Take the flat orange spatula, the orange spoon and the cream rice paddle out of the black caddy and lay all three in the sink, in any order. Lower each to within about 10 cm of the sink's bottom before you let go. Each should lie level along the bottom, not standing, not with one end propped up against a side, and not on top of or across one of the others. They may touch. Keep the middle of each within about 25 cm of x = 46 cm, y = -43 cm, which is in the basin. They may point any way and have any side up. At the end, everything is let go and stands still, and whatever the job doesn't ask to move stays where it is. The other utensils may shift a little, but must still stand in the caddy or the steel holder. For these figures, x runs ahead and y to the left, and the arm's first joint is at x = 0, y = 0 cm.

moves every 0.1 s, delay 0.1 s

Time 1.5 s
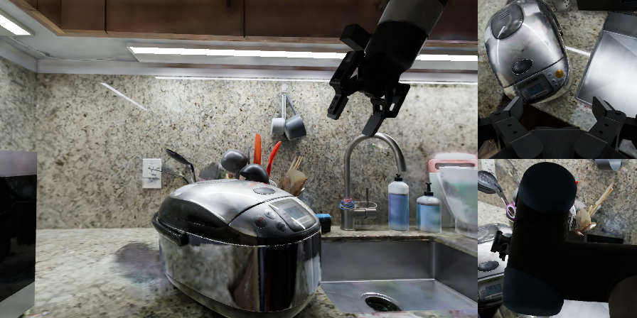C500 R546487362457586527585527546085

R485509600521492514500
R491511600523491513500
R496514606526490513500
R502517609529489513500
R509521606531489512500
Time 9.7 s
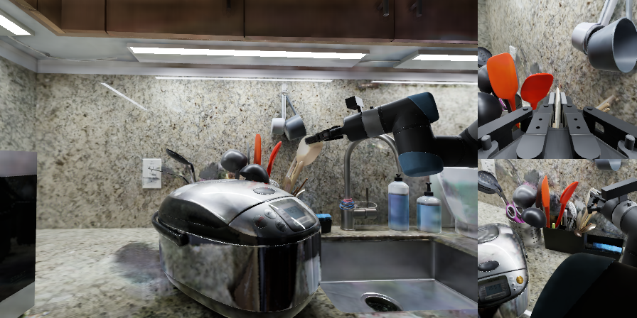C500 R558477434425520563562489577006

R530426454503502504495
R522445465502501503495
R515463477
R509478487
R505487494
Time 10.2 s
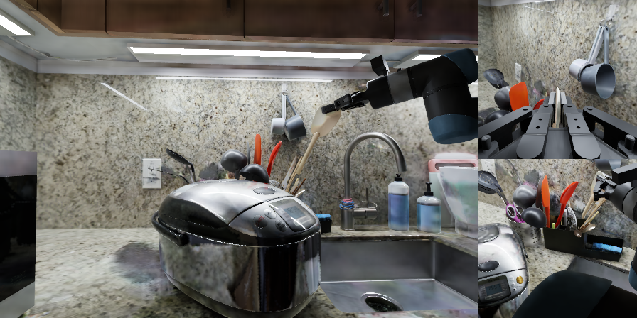C500 R564461423425517564563489577006

R503491497
R503493498
R502495499
R502497500
hold
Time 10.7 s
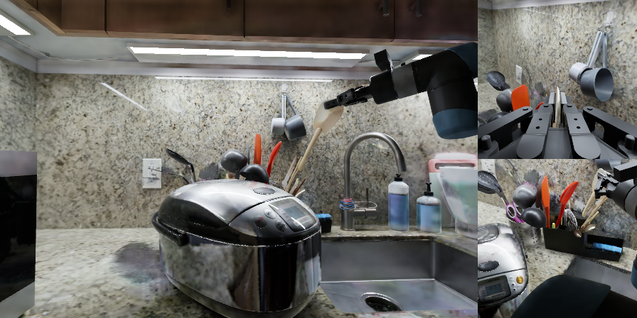C500 R565459422425516564564489576006

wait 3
R501503499498501501495
R505509497491504503495
R512519492482508507495
R520531486472513511495
R528544479462519515495
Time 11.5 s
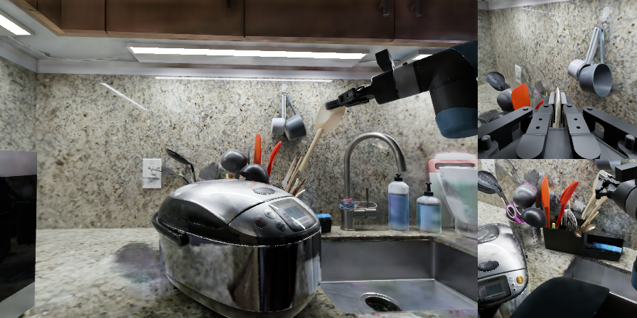C500 R567461421427520566567498574006

R534556471455524518495
R539565463450527520495
R541571456449530520495
R540573451451531520495
R537569449455530517495
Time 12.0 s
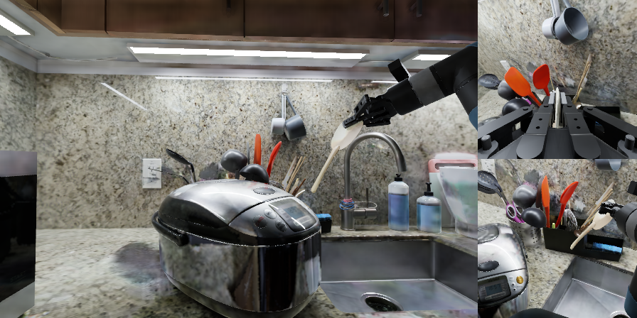C500 R578479412439540569579543544006

R532561453462526514495
R524547462471520511495
R516532474481513507495
R509519484489508504495
R505510492495504502495
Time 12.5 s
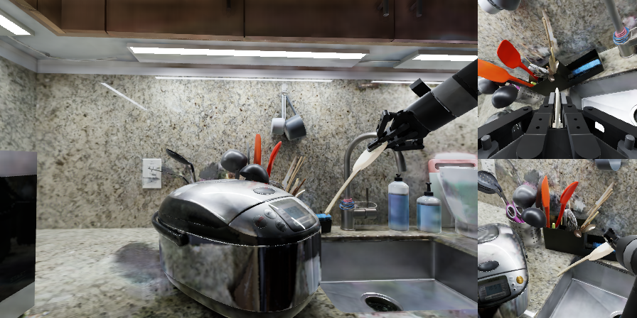C500 R586494400449555566578562509006

R503505496498502501495
R501503498
R501502499
hold
hold
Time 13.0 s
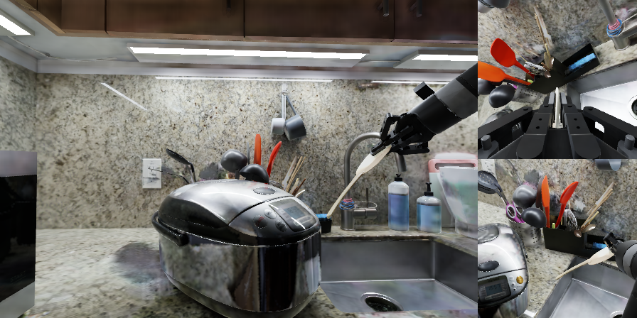C500 R586495399449556565578563507006

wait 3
R502508502496502501495
R508532506486506504495
R516567509472512509495
R526608509456520513495
R535645503441529517495
R530622500450525514495
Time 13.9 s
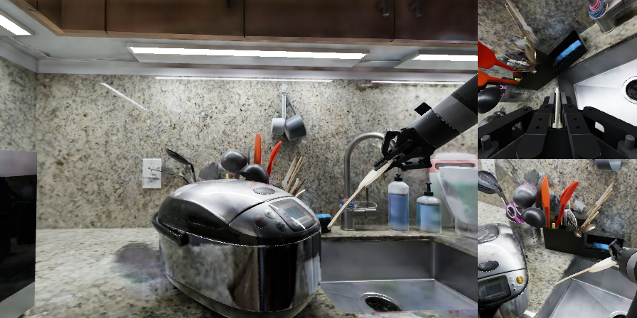C500 R591513401451568555572567481006

R533639487442530515495
R524602486457523511495
R528620473447529511495
R529632458440533511495
R524608463450528508495
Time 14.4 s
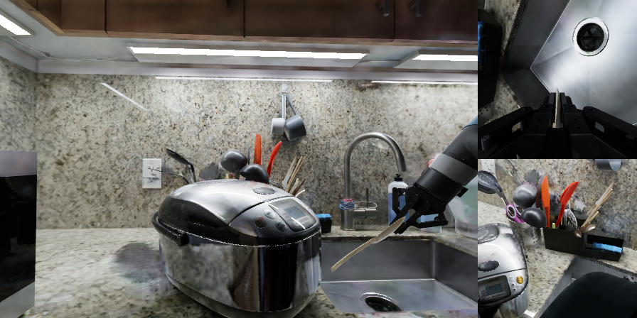C500 R600550397453584527550551430006

R523611451445530507495
R520603444446530506495
R517594442448528504495
R513575449457523503495
R509551464470516502495
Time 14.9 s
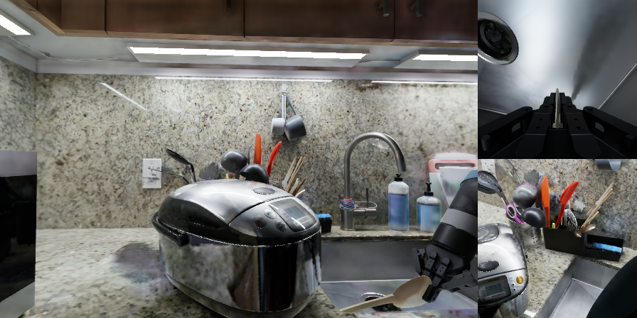C500 R606582382450586493521504402006

R505530478482509501495
R502516488490505500495
R501508494495502500495
R500505497
R500503498
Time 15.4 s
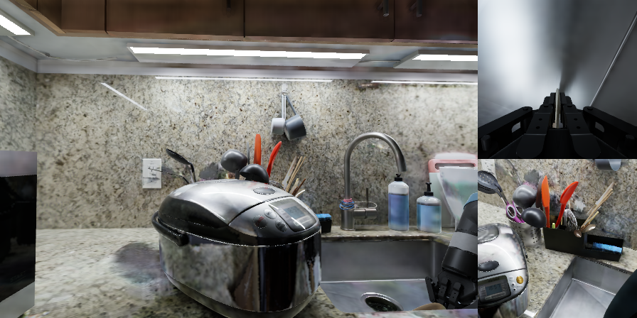C500 R607589376449584484513490401006

R500502499
hold
hold
hold
hold
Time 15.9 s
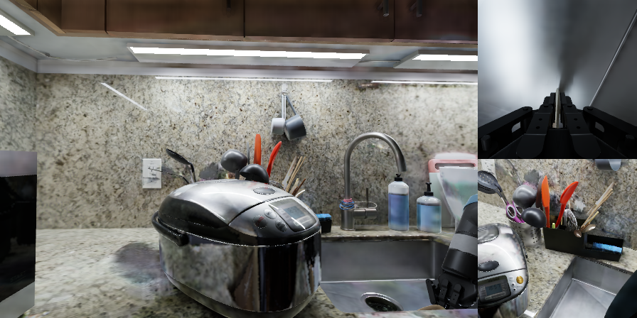C500 R608589376449584484513489401006

hold
R500505500
R500510500
R500510500500500500540
R500508501500500500540
R500505501500500500540
R500502501500500500540
R500501501500500500530
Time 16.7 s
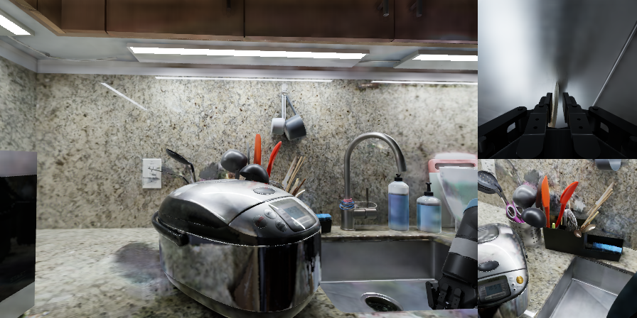C500 R607592376449584483513488402028

R500500501501500500517
hold
hold
hold
hold
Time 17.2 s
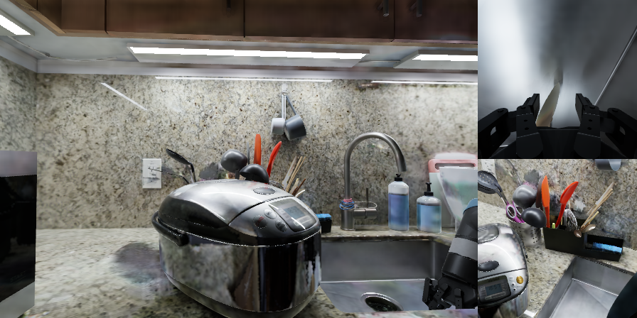C500 R608592376449584484513489401045

hold
hold
hold
hold
R500494500
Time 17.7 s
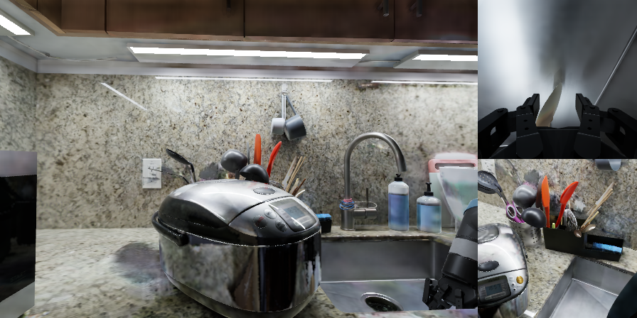C500 R607592376449584484513489401045

R500488500
R500482500
R500477500
R500475500
R500474500
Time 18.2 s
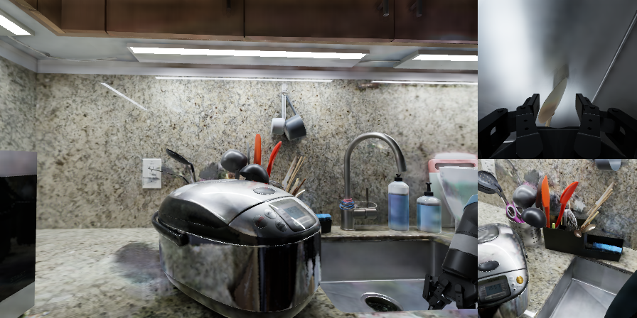C500 R607588376449584484513489401045

R500474500
R500473500
R500478501
R500484501
R500490501
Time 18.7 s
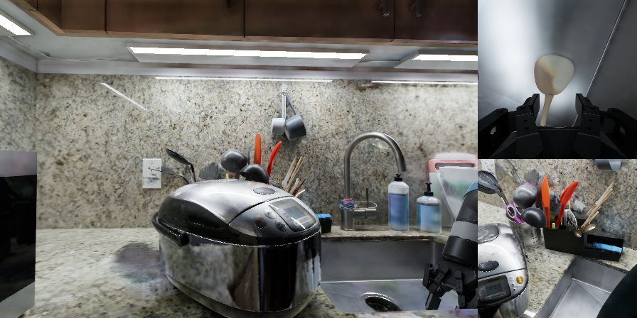C500 R607581376449584484513489401045

R500494501
R501496501
R501497501
R501498501
hold
